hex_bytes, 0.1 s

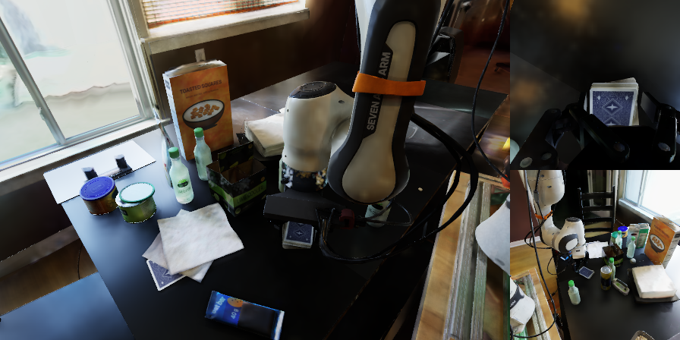R 82 491 406, 0 100 0, -97 0 23, 72. Camera 517, -2 59 80, 100 4 0

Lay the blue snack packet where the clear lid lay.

81A80877D8077F7739268
